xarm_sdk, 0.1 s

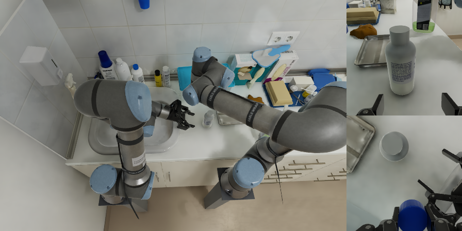R 413 -127 180, 0 -1 -100, -56 83 0, 37. L 339 -117 73, -7 -88 -46, -100 8 0, 77. Camera -195 12 1015, 52 -1 -85, -4 -100 -1
right.set_servo_cartesian([412.8, -127.3, 179.7, -179.8, -0.4, -146.1])
right.set_gripper_position(355)
left.set_servo_cartesian([339.2, -117.3, 73.5, -179.5, -62.4, -95.2])
left.set_gripper_position(752)

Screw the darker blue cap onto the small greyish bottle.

right.set_servo_cartesian([397.1, -146.3, 179.7, -179.8, -0.4, -147.0])
right.set_gripper_position(4)
left.set_servo_cartesian([342.7, -120.5, 74.6, -179.9, -62.3, -94.9])
left.set_gripper_position(756)
